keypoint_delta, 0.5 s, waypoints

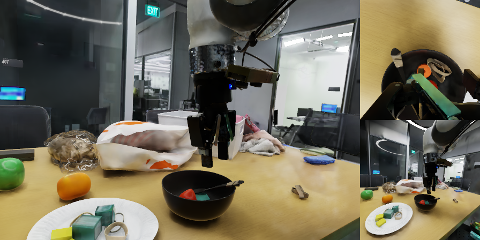R 80 133 449, 12 99 -2, -64 6 -76, 54. Camera 279, 1 13 99, 100 -6 0

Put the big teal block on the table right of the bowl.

R295507476485507499461498509
